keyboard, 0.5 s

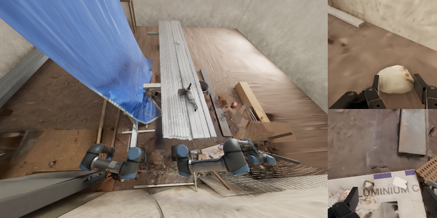R 988 1198 202, -3 85 53, 99 -4 12, 87. L -490 1545 -139, 51 55 -66, -76 -6 -64, 50. Camera 1564, 3 86 52, 100 -4 0

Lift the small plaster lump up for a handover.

R> a61 r135 s25 k12 q22 l7 L> a14 r35 w21 x40
